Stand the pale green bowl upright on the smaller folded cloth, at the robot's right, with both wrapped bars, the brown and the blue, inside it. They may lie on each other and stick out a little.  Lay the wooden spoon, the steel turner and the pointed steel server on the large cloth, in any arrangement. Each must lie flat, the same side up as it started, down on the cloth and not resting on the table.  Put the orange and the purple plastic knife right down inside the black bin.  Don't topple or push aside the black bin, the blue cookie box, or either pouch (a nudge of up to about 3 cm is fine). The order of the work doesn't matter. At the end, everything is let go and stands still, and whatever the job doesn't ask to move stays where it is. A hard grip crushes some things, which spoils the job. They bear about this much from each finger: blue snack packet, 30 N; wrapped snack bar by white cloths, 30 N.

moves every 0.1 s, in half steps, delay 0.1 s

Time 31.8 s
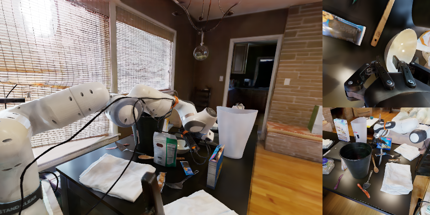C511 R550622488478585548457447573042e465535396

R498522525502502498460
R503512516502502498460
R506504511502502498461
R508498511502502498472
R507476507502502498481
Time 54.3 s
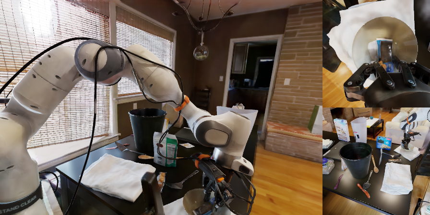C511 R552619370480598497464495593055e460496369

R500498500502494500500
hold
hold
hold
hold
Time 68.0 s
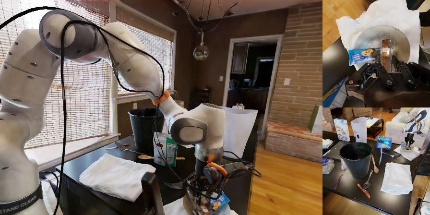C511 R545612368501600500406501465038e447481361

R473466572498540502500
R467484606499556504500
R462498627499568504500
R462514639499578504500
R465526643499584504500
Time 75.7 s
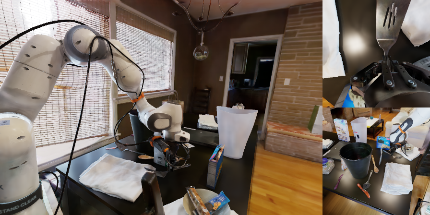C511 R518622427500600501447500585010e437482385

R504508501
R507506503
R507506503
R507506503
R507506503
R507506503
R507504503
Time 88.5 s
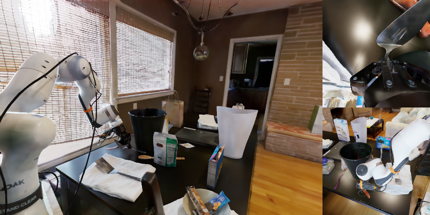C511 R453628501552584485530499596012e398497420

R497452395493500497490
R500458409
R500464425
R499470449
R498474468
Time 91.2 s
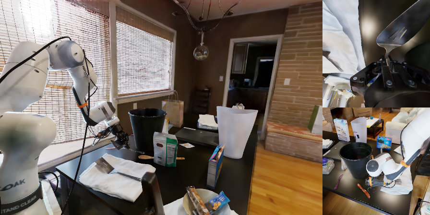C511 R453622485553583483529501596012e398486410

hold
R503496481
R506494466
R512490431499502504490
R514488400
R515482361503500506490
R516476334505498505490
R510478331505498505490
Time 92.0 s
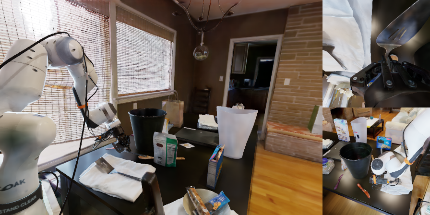C511 R459622471554582482530502595012e399482406

R501482339507498507490
R492494377507498507490
R485504409507500505490
R484514444505500505490
R486522468
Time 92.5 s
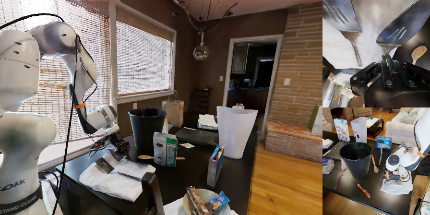C511 R461623450553583484530500596012e402475396

R489520482
R494520489
R497514492
R499510494
R499504494500500500516
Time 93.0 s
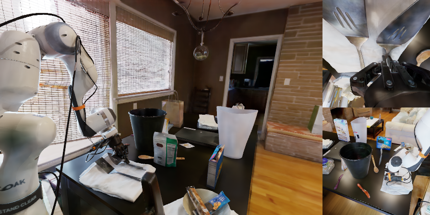C511 R460627448552584484530500596012e402475397

R499500496502500500516
R500500498502500500516
R500500498502500500507
hold
hold
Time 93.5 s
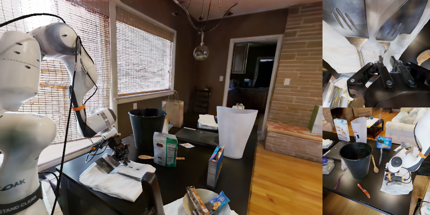C511 R460627448552584485530499595028e402476397

R499500496
R497500496
R497500496
R497500496
hold
hold
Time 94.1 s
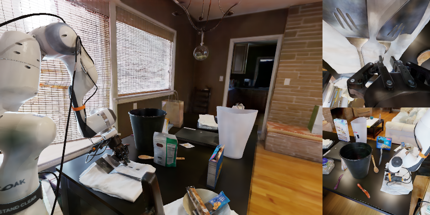C511 R460627447552584485530499595028e402475397

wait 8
R500482502500498500500
R499466504
R493456520500492500518
R487452531498486500518
R473458564498472498516
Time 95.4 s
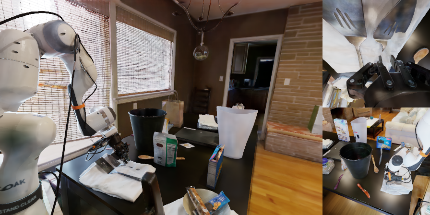C511 R460624450552585488528497596035e402474395

R462466592499460496506
R447480632499448492500
R440492661500440490500
R435506681498436490500
R435522689498436488500
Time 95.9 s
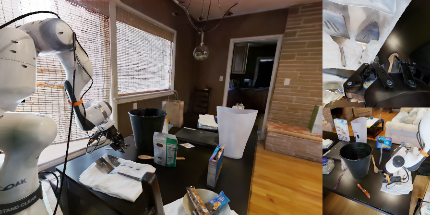C511 R450616469555583505502493600046e399474394

R438534692494436487500
R438544696492436487500
R441548690490440488500
R444550681490442488500
R454552651490452490500
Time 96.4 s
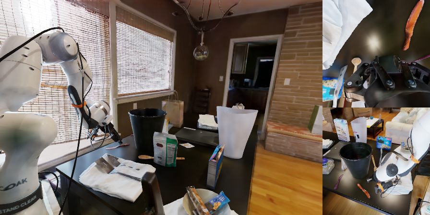C511 R436617504554580527461495592046e394483406

R463556623490462492500
R479562583493474495500
R488568555493484497500
R496558533494490499500
R498546523496492499500
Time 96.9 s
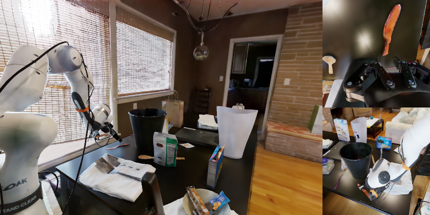C511 R432622518552579533448499585046e392491415

R497534517496494501500
R497526515496494501500
R496524513
R494524511
R496524509
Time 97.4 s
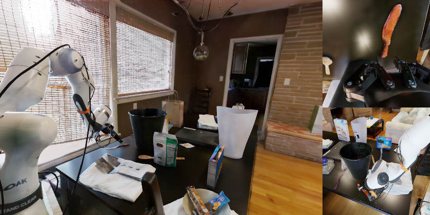C511 R432625519552579533446500584046e393493417

R497520507
R499512504
R498504502
hold
R498494498
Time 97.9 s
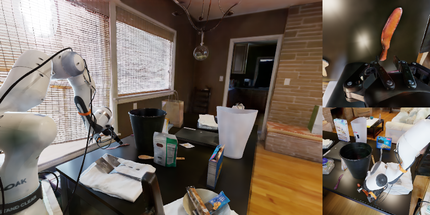C511 R432628520551579533445501583046e393496419

R499496496
R499496496
R499496494
R499496494
R499496494
R499496494
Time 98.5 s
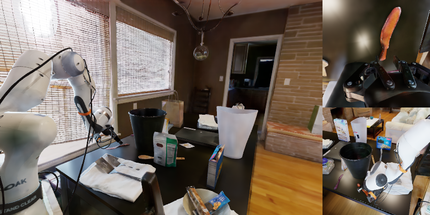C511 R432628521551579533445500583046e393496419

R499496494
R499496494
R499496494
R499496494
R499498494
R499498496
hold
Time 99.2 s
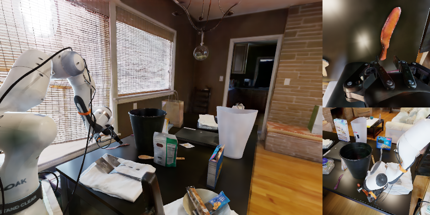C511 R431627520551579533445500583046e393495418

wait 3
R502512502
R505524503500504498500
R505532503
R505536505
R503538508
R504536511
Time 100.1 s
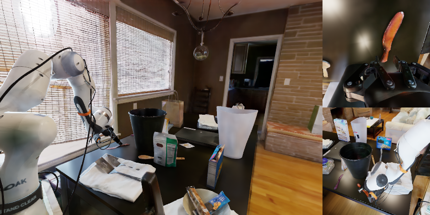C511 R431630519551580532445502584046e393496419

R505532515
R506530519506502499500
R506526521506502499500
R506524523506502499500
R506518523506500499494
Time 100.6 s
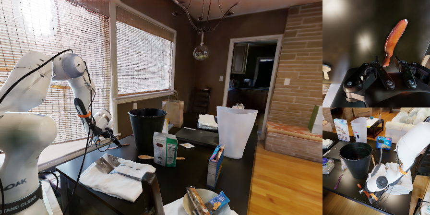C511 R431633518551580531446502584046e393498420

R506516523506500499494
R506514521506500499495
R506514521506500499500
R506512519
R504512513
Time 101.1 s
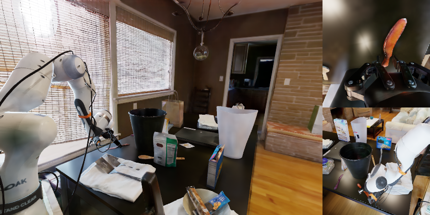C511 R432634519551580531446501584040e393499421

R501510506
R500510502
R500512500
R500512498
R500510498500500500494
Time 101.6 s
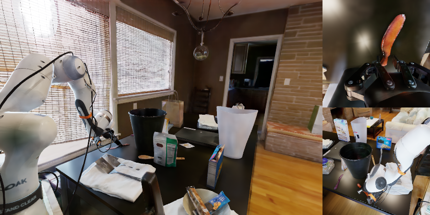C511 R432634521552579533446501584040e392500421

R500510498500500500494
R500510498500500500489
R497510496500500502494
R497510496498500502467
R497510496498500502473
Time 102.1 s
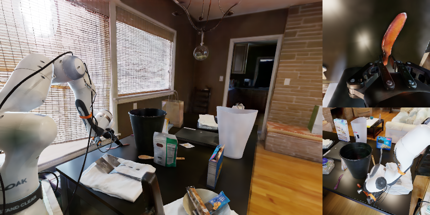C511 R432634521552579533446500584026e392500422

R495512495498500502475
R495512495498500502478
R495488497498500502478
R495464497498500502478
R494432501498496500490
R492402503496492499490
R491388504496490499490
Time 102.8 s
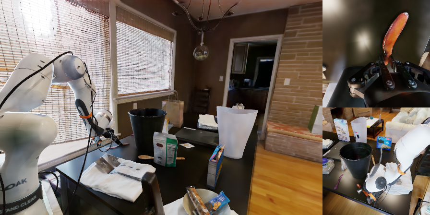C511 R432632522552578534445500584022e392499421

R493388497494492499490
R497406484493494497490
R500422478491496498490
R501446471491498498490
R501460471492500499490
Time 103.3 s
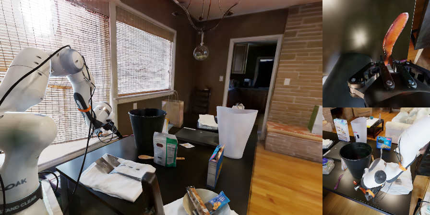C511 R431619526551578538440500580022e393493417

R501470471492500499490
R503472473492502499490
R503472473492502499490
R504472475494502499490
R502470479
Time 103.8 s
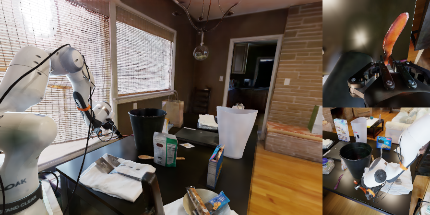C511 R431617525551578536440502580022e394491415

R501474486
R501482492
R499492496
hold
R501506504
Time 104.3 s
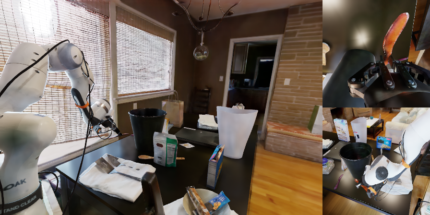C511 R431613522551579535440503580022e395488412

R501508506
R501506508
R501506508
R501506508
R501506508
R501504508
R501504508
R499502508
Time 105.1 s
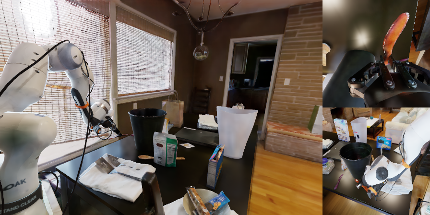C511 R431614522551579535440503580022e395488412

R499500508
R501500506
hold
hold
hold
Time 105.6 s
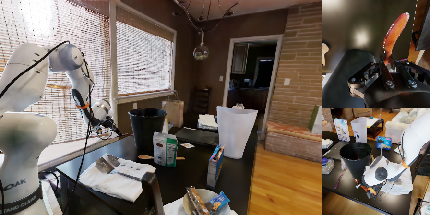C511 R431614523551579535440503580022e395488413

hold
R498482502500498500490
R497466507498496500490
R497430515497490496490
R495400519495484495490
R496358523490476492490
R498328523488472490490
R506310519486470488490
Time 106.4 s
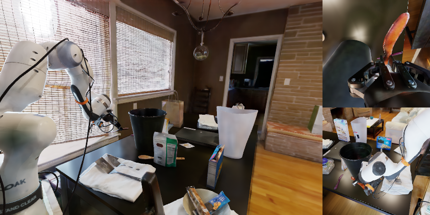C511 R431601529550578538435505576022e396485409

R513306516484468489490
R528320507480468491490
R539336503476468492490
R556368496475470494490
R566394492473472497490
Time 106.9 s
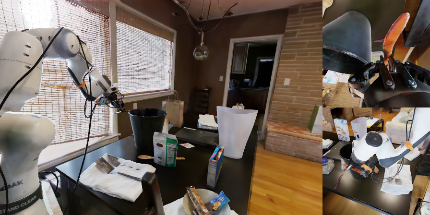C511 R437565534546580539422515561022e400476398

R579430488470472501490
R589454484468474504490
R598484482465474506490
R603508483463474509490
R604546489460474513490
